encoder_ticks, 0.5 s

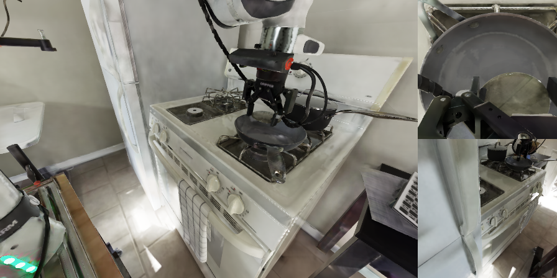R joints -12 14 -15 -107 4 120 -17, 554 -265 103, -1 0 -100, 21 98 0, 81. Camera 139 -407 284, 66 53 -53, 65 -76 4
1917,2202,1877,835,2093,3414,1858,81

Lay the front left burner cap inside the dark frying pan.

1905,2243,1877,824,2108,3469,1826,41
